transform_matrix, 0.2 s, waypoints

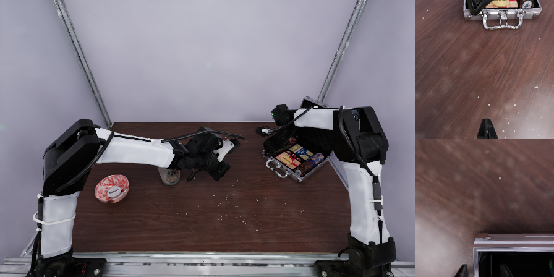R 472 -269 39, 24 18 -96, 60 -80 0, 32. L 305 -61 119, 40 -63 -66, -84 -54 0, 0. Camera -178 6 652, 77 1 -63, 1 -100 0
right matrix: 0.766 0.598 0.236 0.472 0.571 -0.802 0.177 -0.269 0.295 -0.001 -0.955 0.039; gripper: 0.032
left matrix: 0.357 -0.842 0.404 0.305 -0.558 -0.539 -0.631 -0.061 0.749 -0.001 -0.663 0.119; gripper: 0.000

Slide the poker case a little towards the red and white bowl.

right matrix: 0.769 0.597 0.227 0.468 0.570 -0.802 0.178 -0.269 0.288 -0.007 -0.957 0.028
left matrix: 0.357 -0.843 0.403 0.305 -0.560 -0.538 -0.630 -0.061 0.748 -0.001 -0.664 0.119
